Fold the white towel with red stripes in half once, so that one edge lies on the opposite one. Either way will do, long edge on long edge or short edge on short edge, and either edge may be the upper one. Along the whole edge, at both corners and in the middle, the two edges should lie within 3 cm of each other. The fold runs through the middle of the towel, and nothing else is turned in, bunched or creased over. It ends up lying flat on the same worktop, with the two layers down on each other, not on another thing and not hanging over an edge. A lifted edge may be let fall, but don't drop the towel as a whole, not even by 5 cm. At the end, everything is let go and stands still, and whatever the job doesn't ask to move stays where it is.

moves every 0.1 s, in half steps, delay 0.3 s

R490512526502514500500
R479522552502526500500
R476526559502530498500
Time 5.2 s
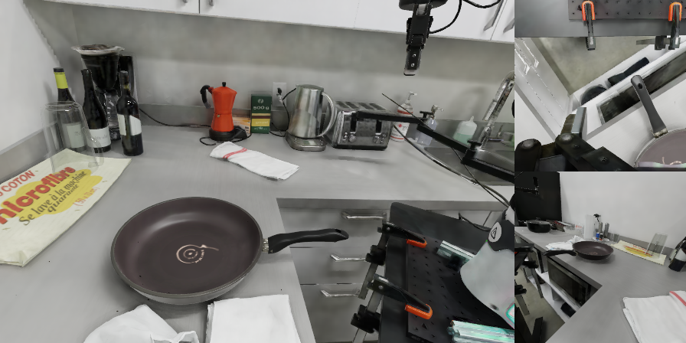C527 R574518386507598484455489412089e659444318

R472534572502536498493
R468534583503540495493
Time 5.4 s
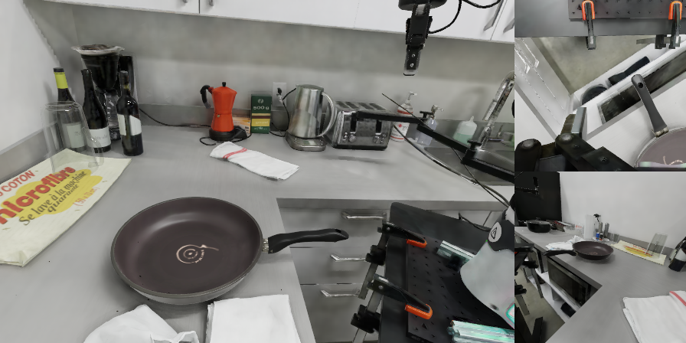C527 R573519387506599484453489413089e658444319

R470526574502536498495
R469528578501540496500
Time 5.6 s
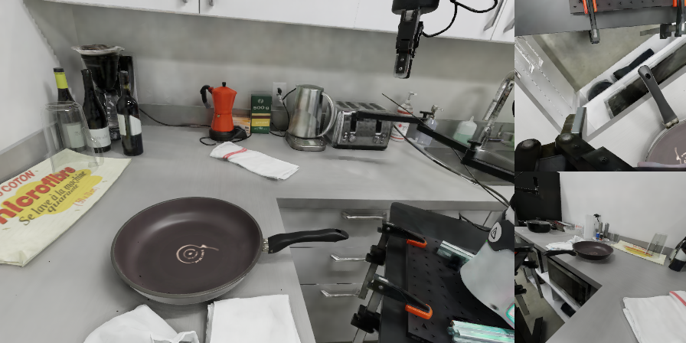C527 R571521391505599485447490416088e655442320

R466532583502542498500
R468526574502538498500
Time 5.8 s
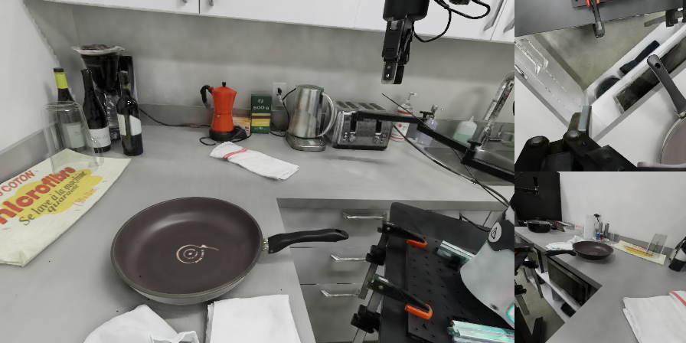C527 R570524396505599486439491421082e651440322

R467532577500540498493
R463536581502542498493
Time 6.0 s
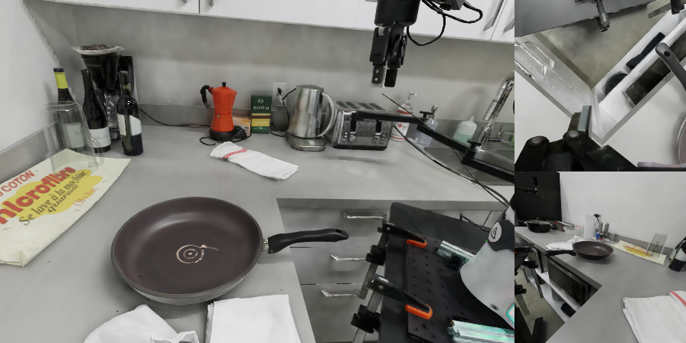C527 R568526401504599486433493426082e647437325

R468530572502538500495
R467536577502540500500
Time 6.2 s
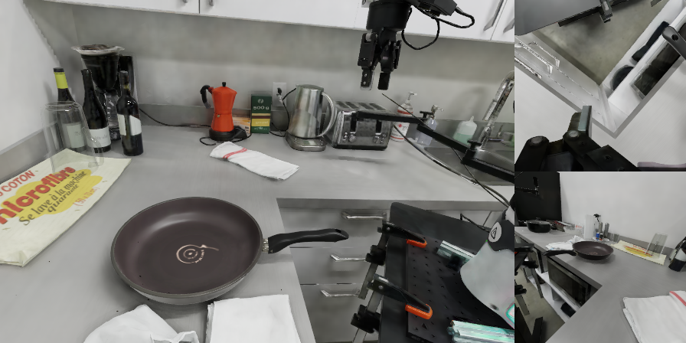C527 R566529405504599487426494433081e642436327

R465540579502542500500
R469534570500538500500
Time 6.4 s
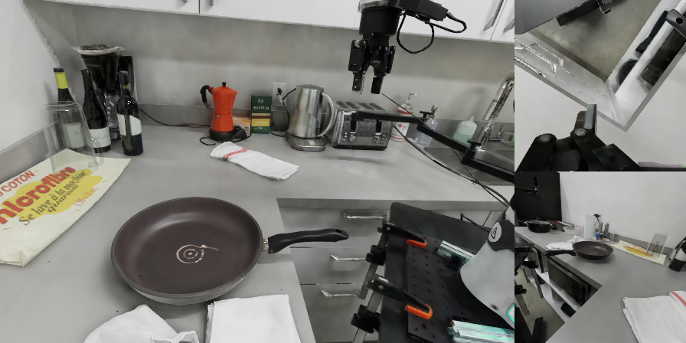C527 R564532410503599488420495440075e638434330

R468540574500540498493
R467544579502542498493
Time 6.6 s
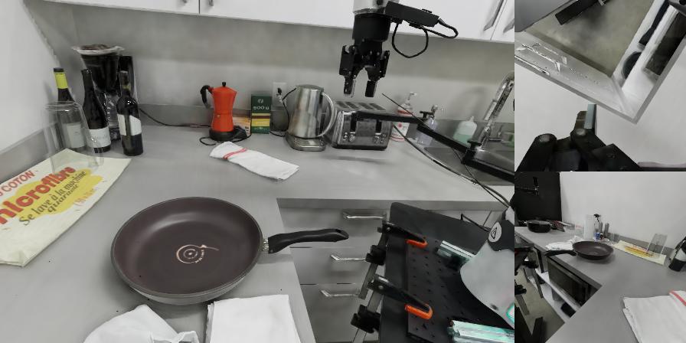C527 R562535415502599488415496447075e634433334

R470538572502538498495
R470544574502540498500
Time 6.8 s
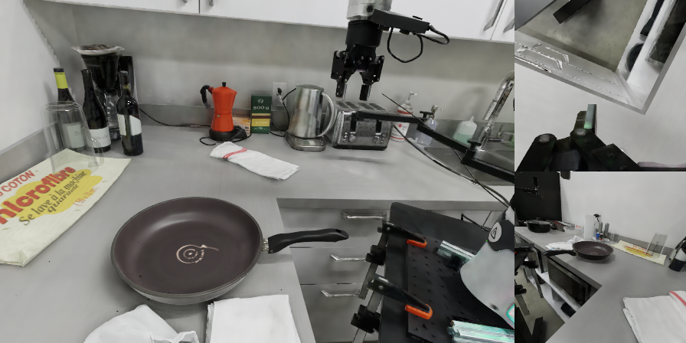C527 R560538420501599489410496457073e628432338

R467548579502542498500
R471542570502538500500
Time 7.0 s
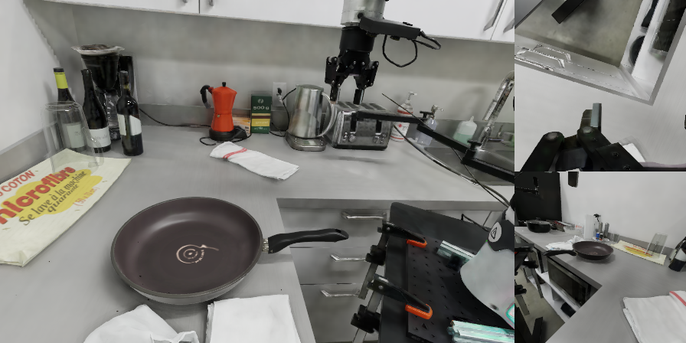C527 R558541424501599489407497463068e625432341

R470548574502540500493
R468552576504542499493
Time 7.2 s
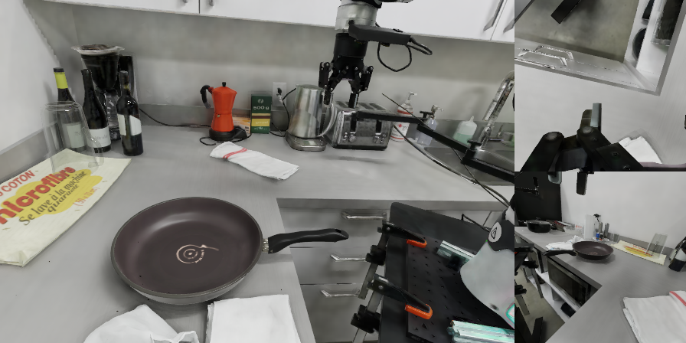C527 R556544428501599490404498472068e621432344

R473544568504538499495
R471550570504538497500
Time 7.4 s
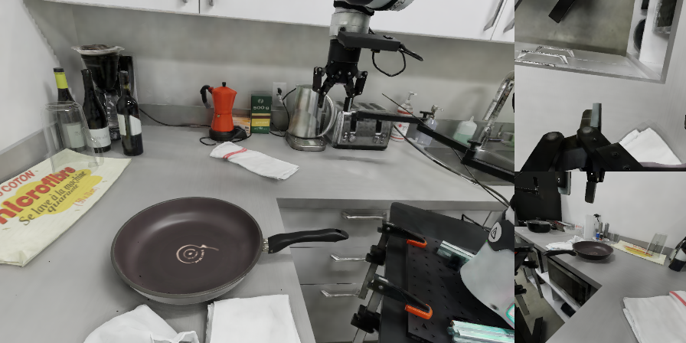C527 R554549433500600491402498483066e616432349

R470556574502542498500
R473548568502538500500
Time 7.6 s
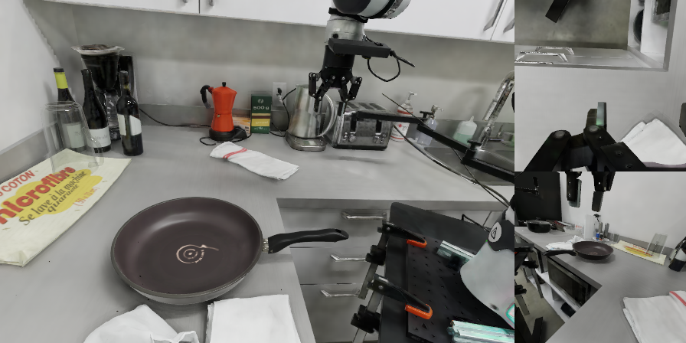C527 R553551436499600492401499490061e613433352

R474554571502540500493
R472560574504542499493
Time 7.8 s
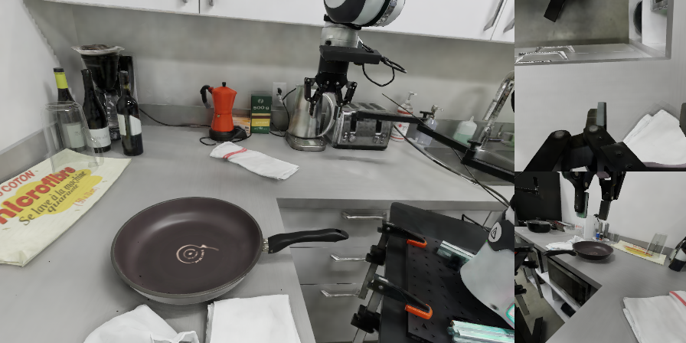C527 R551556441499600493400500501061e608435356

R475552565504536499495
R473558568504538497500
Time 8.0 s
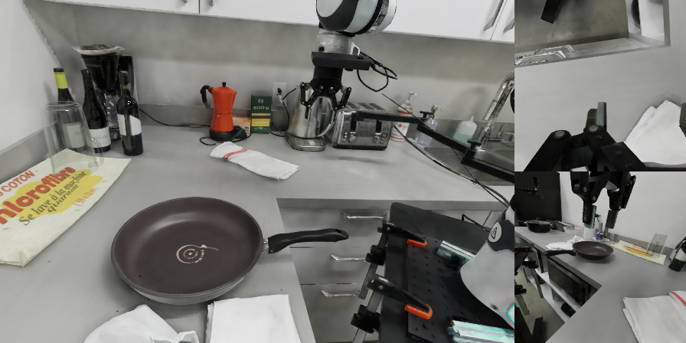C527 R549560445499600494400500510059e604436360

R471562570504542497500
R474554563504538499500
